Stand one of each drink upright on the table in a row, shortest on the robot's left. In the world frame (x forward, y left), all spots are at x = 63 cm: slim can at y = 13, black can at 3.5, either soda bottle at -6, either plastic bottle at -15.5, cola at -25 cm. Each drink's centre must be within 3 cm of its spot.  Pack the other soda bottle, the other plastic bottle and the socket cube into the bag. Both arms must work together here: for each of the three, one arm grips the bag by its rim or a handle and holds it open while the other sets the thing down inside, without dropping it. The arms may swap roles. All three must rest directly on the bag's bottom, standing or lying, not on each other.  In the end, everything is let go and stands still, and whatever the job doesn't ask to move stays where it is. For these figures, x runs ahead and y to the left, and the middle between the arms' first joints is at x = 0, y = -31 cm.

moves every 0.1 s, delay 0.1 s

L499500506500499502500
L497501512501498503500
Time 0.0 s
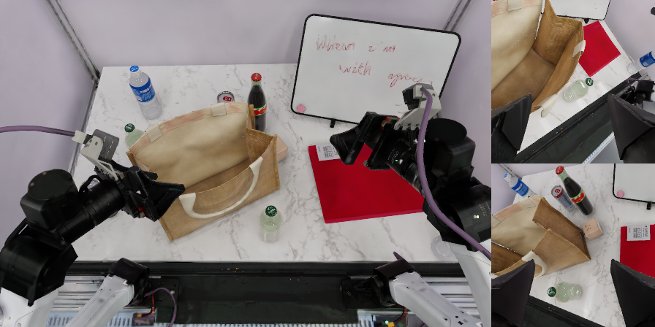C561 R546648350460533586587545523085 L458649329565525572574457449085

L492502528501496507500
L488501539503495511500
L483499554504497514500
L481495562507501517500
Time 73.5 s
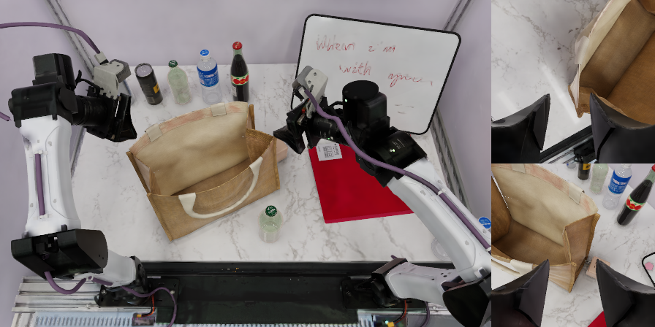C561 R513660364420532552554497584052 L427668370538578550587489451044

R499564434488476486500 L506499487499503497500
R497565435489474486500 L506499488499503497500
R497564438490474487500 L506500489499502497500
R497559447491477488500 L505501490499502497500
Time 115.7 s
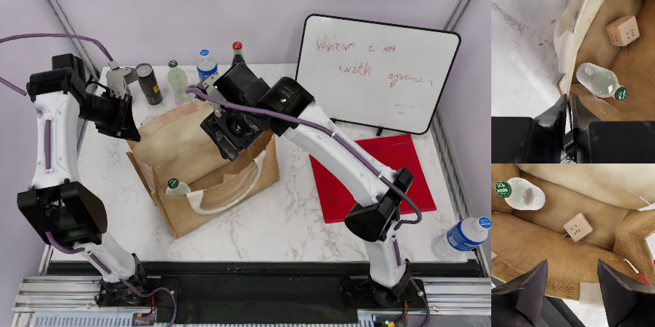C561 R486670360451580534563507577055 L428683375551581530581467452007

R567475495501525504500
R575486494499526501500
R582496491498527499500
R584497489498528499500
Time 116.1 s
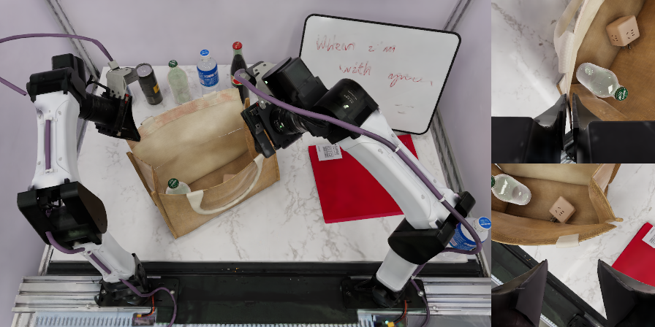C561 R508660356456577546578508562055 L428683375551581530581467452007

R585503487499528500500
R585507486499529500500
R584513485500530500500
R583514484501531500500
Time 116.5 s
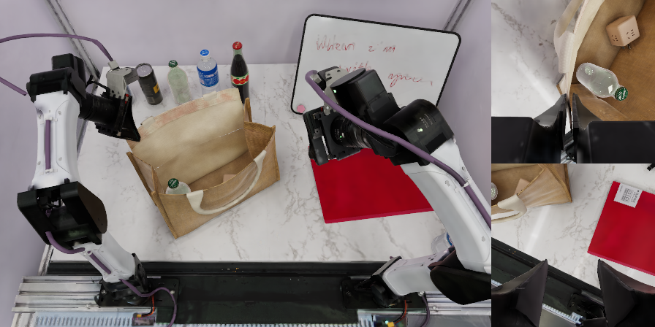C561 R537659349470577556592508539055 L428683375551581530581467452007

R581518482502533500500
R580520481504535500500
R575521480506536499500
R571521480508536499500
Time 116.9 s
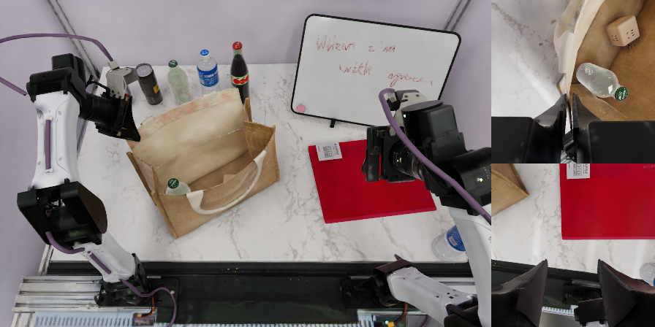C561 R564663340491575566600508505055 L428683375551581530581467452007

R564519483510535497500
R560517487511534495500
R553514489512531493500
R552513492512530491500
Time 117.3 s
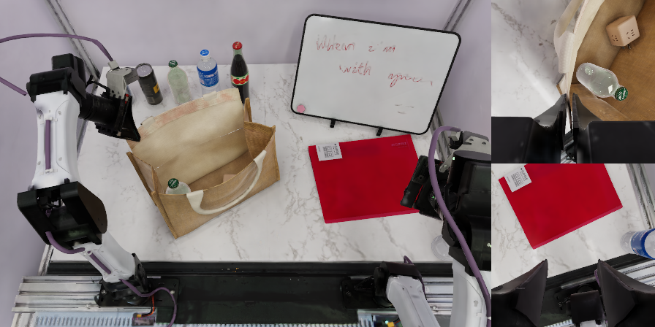C561 R585670327522568570593507464055 L428683375551581530581467452007

R551512491512529489500
R551509490512529487500
R548506491511526486500
R545504492510523486500
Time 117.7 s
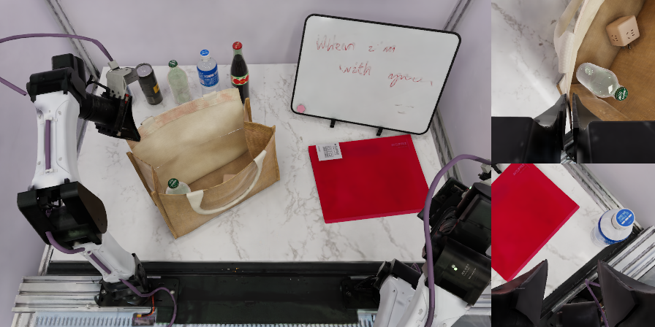C561 R599677318553559561573504432055 L428683375551581530581467452007

R540500495509518487500
R536498497507515487500
R529494501506509489500
R524493504504505490500
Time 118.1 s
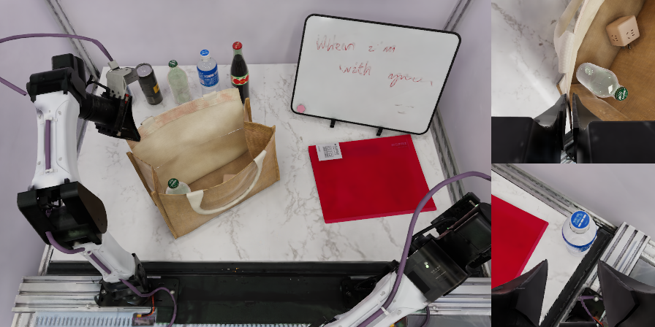C561 R609681312572549548555502416055 L428683375551581530581467452007

R520491505503503493500
R516491507503501494500
R512492507502500496500
R511494507502499497500
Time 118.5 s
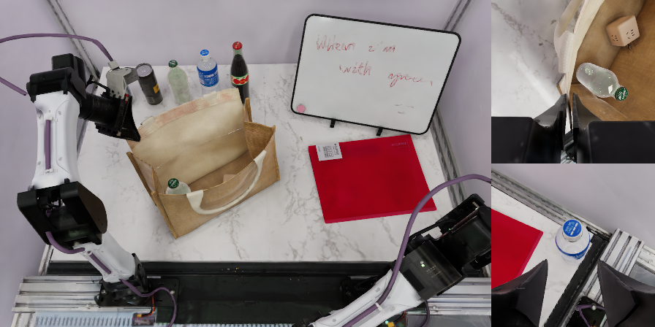C561 R611680312576545546551501414055 L428683375551581530581467452007

R510495507502499497500
R510495507501499497500
R509495507
R507496506
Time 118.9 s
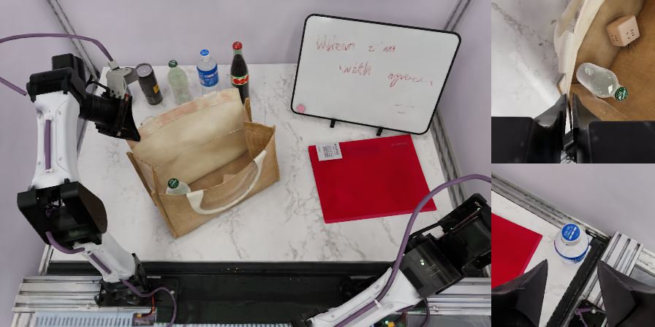C561 R612680312577543547551501414055 L428683375551581530581467452007

R505498503
R503500501
hold
hold
